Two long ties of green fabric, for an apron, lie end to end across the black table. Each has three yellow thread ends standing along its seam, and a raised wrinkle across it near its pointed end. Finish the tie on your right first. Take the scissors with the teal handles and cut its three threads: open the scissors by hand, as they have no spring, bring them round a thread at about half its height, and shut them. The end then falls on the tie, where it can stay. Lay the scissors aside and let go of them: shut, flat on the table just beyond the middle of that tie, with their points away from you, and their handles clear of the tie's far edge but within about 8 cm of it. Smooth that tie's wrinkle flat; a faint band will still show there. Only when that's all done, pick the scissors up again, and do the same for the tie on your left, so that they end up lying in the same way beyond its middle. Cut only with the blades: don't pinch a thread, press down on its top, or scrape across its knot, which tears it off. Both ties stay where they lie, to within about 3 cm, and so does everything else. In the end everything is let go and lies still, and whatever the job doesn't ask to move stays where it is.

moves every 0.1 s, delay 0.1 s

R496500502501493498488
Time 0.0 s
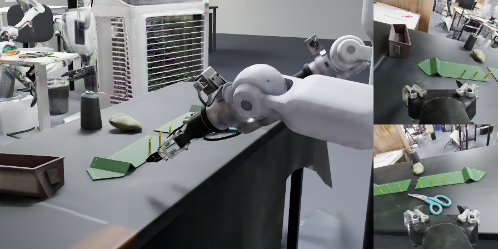C517 R550595601420557518536522591090e697565568 L484593505435556552545473585090e607559414

R492501503503486497488
R488501510507480496479
R486503507506476495486e487466597
R485503511507475494479e479459596
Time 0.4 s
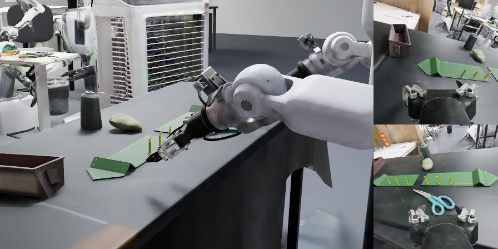C517 R546595601420560502516518597073e696559592 L484593505435556552545473585090e607559414

R485503512507475494486
R484503512507475494479
R484504514507475494486e460460559
R484504513507475494479e456462551
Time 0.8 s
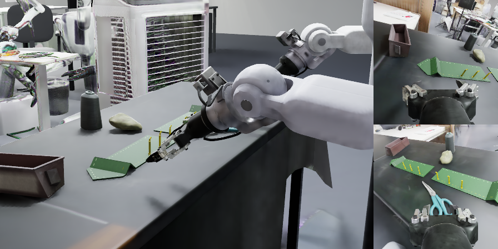C517 R540596603429567478480511597050e684545622 L484593505435556552545473585090e607559414

R484505515507476494486
R483505512506476495479
R482505512506476495486
R484507509506477495491
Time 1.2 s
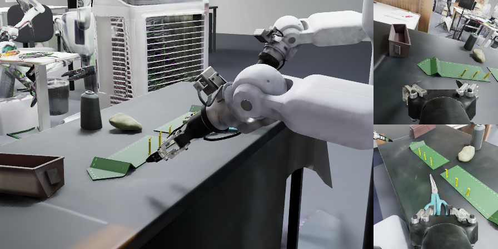C517 R535598606446575461446506584027e666535636 L484593505435556552545473585090e607559414

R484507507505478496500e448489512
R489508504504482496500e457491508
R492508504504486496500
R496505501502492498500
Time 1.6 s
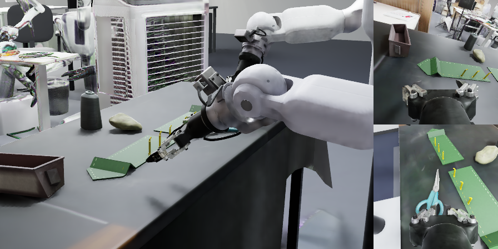C517 R531601608464580452424505565022e649532640 L484593505435556552545473585090e607559414

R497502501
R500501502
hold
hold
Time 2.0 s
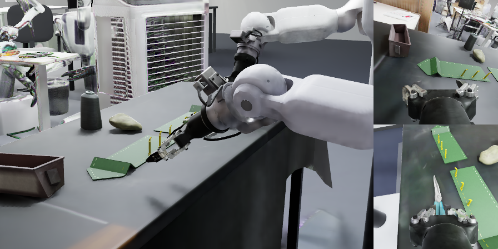C517 R530602608467581452422505562022e645532640 L484593505435556552545473585090e607559414

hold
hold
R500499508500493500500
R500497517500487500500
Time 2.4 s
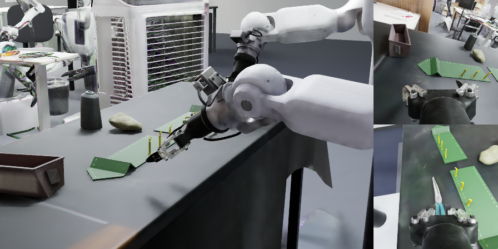C517 R530602608468581451420505560022e643531640 L484593505435556552545473585090e607559414

R498496528500484500500
R498496531500482500500
R496501527501485500500
R496505521501487500500e467485499
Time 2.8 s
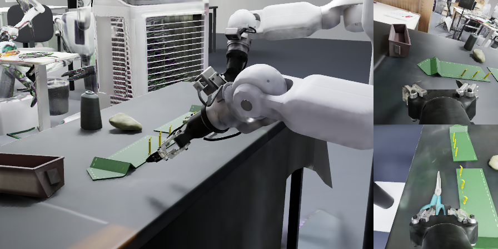C517 R531601617481581444408505538022e633529640 L484593505435556552545473585090e607559414

R498505510500493500500e481487501
R499502507
R500501502
hold
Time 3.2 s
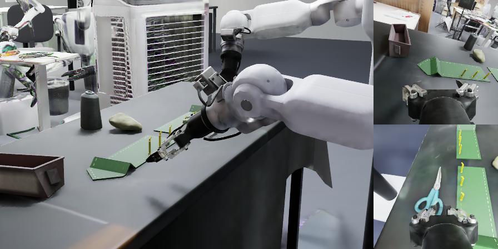C517 R530602621486581443405505530022e625526640 L484593505435556552545473585090e607559414

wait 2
R498508498
R497516495
R499519492
R500517493e494497500
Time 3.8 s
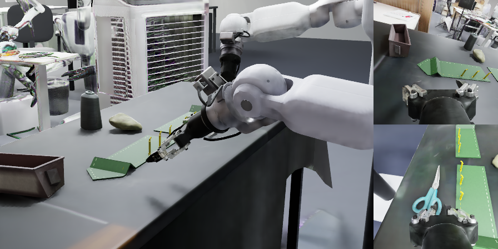C517 R529606620486581443405504530022e624526639 L484593505435556552545473585090e607559414

R500511496e495492502
R501506500
R500502501
hold
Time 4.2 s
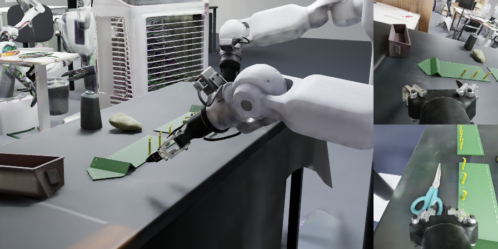C517 R529610618486581443405505530022e623525639 L484593505435556552545473585090e607559414

R500500499500500500478
R500500499500500500478e497494502
R500500499500500500487e497494502
R501500501501499499489
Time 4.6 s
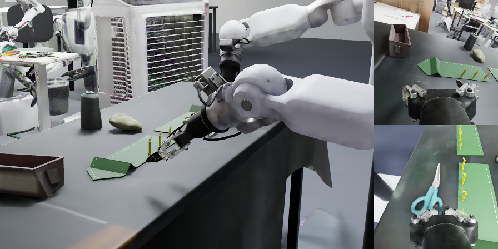C517 R529610618486581443405505530012e623524640 L484593505435556552545473585090e607559414

R501500501500500500489
R500500500500500500489
hold
hold
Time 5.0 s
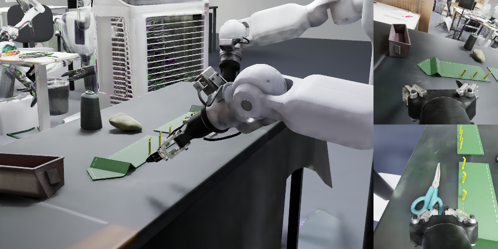C517 R529610619486581443405505530012e623524640 L484593505435556552545473585090e607559414

hold
hold
hold
R500492500 L507499507499502500490
R500483500 L515499515497505499490
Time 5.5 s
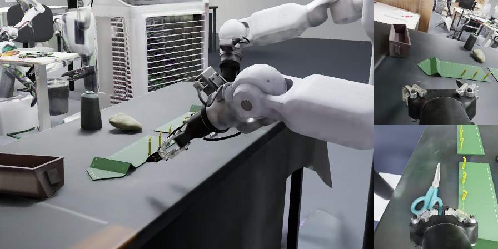C517 R529609618487581443405505530012e624523640 L484593505436556552546473585089e607559414

R500478494500510500490 L522498523496507499482e483487483
R501479489500519500490 L524496526495507499488e477484480
R508485480500523499490e547490512 L530497529494509498482
R509489473500524499490e546493509 L532497533495510498488
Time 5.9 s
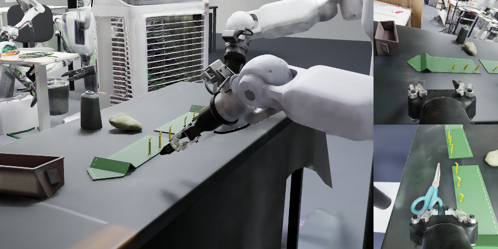C517 R529602616476582447413506548012e633521643 L492593513441561554552478582070e600555409

R512493469500523499490 L530495534495510499482e464486487
R512494468499524499490 L531496534494511499488e454482486
R511495468499524499490 L531496534494511499483
R511497468500524499490 L532497534495510499488
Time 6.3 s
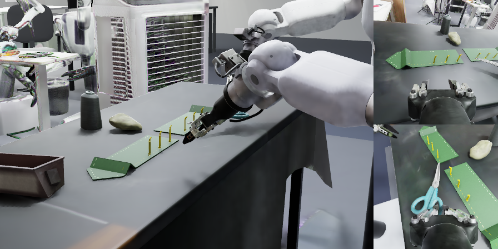C517 R531600607460582460437507577012e649519645 L504592526450567555562483576050e587551406

R511498467500524499490 L531497534495510499482e447488504
R513499468500523498490 L532497534494511498488e442487509
R513500470501524498490 L529497534494511499483
R513500468500525498490 L529498535495511499488
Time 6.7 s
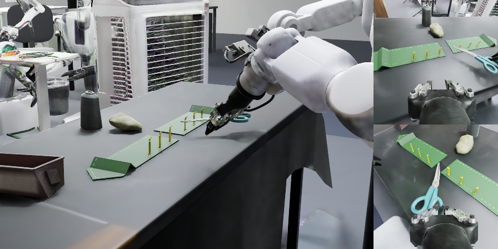C517 R534599597449583478470507595012e654517646 L516592539460573556571487569031e567547409

R512501464499525499490e486517496 L529499535495510499492e448494530
R509500464499525499490e475519495 L526500534494510499500e448494535
R511501466500522498490 L521502531495509500500
R508501468499520499490 L517503528496508500500
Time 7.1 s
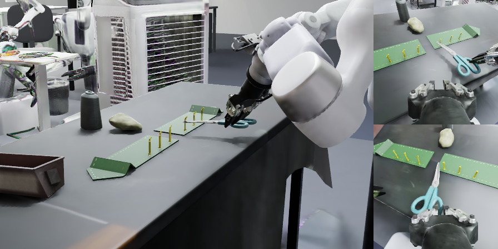C517 R538600587446584499508506599012e649524644 L528592552469578555579490560022e548546421

R507502473499516499490 L514505523496506499500e472495528
R505501478499513499490 L508505520497505500500e475494525
R502500487499507500490 L503503511499503500500
R500500493 L501502503
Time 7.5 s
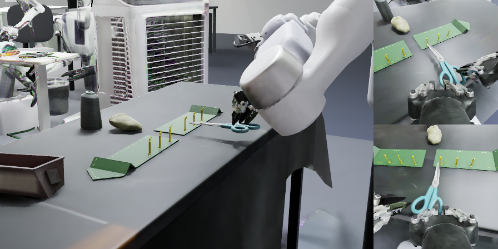C517 R541601578448585511531506595012e639534639 L533594560474580554584491554022e539546431

hold
R498499500
R498499500
R498499500
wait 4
L499507504500498501500
L497515507500496501500
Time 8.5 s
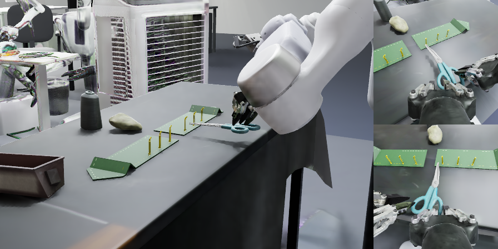C517 R541601577448585511531507595012e638535638 L532594561474580554584491554022e537545432

L500518506e492498509
L499516504e487489506
L498509502
L498506501
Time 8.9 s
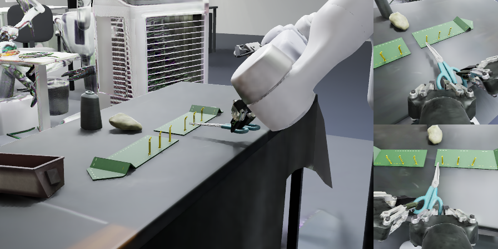C517 R541601577448585511531507595012e638535638 L532600563472580553582491556022e535544435

L500503501e488487503
Le485483504
L499500499499501501478
L500500500500500500478
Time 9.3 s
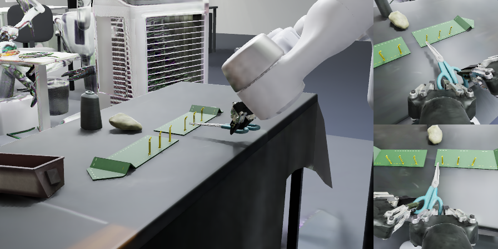C517 R541601577448585511531507595012e638535638 L532601564472580553582492556017e532541436

L500500500500500500487
L501500500500500500487
L501500500500500500487
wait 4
R499501506500494500490 L494502501501508499490
R497503512500489500490 L487504502501515499490
R495503516499487501490 L482503502501518499490
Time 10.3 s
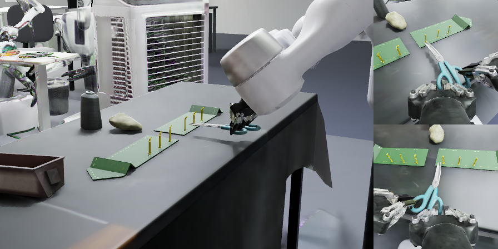C517 R540601579448585508526507596012e640533639 L530602564476580555586491550013e530537434

R495504516499487501490 L481504502501518499490e483462493
R488502516500493500490 L480502507501510499490e481469504
R481500516 L477500512
R480499513500502500490e485493502 L480499514500498501490
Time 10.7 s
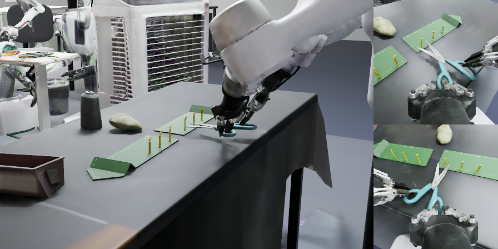C517 R537603584447585500512508599012e645527643 L523603566488579560594489533013e525526432

R483499510500504500490e484494502 L485499512499496500490
R490499501501509500490 L496499508499491500490e490496516
R495499493501514500490 L504498505499486501490e491498517
R500500487501515499490 L510499503499486502490
